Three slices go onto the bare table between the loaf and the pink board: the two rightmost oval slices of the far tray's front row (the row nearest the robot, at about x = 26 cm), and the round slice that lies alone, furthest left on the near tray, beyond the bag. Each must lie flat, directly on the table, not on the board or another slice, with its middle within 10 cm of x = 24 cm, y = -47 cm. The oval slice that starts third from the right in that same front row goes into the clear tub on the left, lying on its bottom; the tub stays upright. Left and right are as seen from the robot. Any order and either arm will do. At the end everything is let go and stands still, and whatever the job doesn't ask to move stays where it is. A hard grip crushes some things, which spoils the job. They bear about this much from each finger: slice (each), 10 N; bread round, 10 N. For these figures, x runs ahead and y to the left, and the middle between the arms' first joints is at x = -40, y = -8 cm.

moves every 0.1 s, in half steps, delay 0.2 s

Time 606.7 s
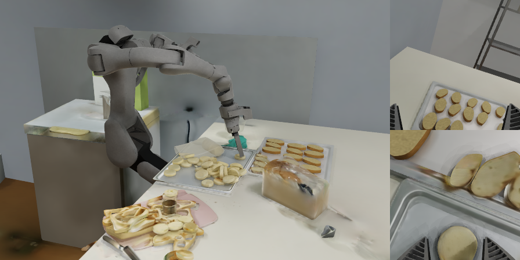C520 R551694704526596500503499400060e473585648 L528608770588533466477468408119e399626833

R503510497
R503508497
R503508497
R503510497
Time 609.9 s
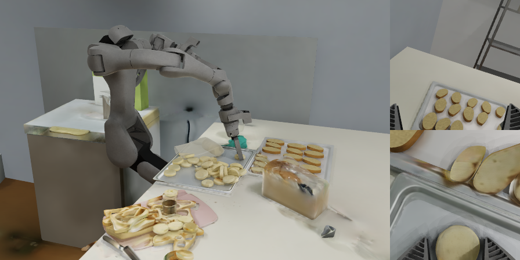C520 R551699704527596500504499400061e473587648 L528608770588533466477468408119e399626833

R503498500500500500492
hold
hold
hold
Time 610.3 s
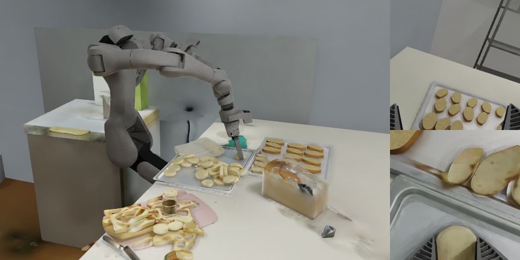C520 R551699703527596500503499400043e473587648 L528608770588533466477468408119e399626833

R499490501
R499480501
R498464496
R500450489
R497428465
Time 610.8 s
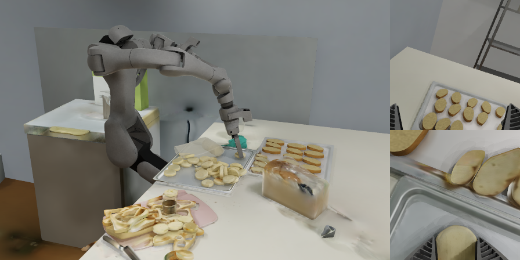C520 R551695704527596500504499400043e472584647 L528608770588533466477468408119e399626833

R495410446
R496400434
R495396432
R495396432
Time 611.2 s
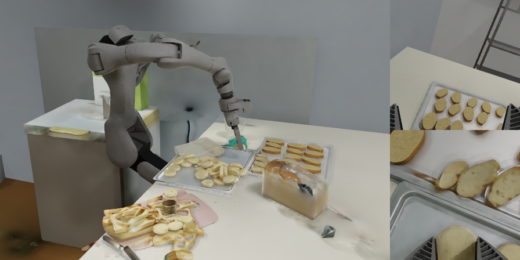C520 R549679696526597500504499400043e470574640 L528608770588533466477468408119e399626833

R495394432
R495394432
R496394434e464428474
R499436460e476448488
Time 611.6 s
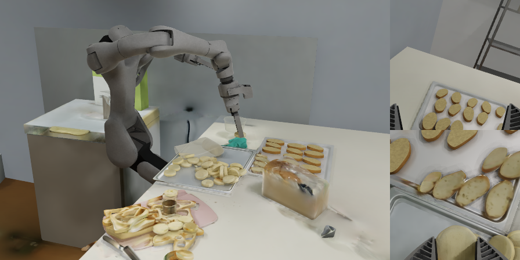C520 R548659683526597500504499400043e465563633 L528608770588533466477468408119e399626833

R504472484
hold
R496502499
R496502499
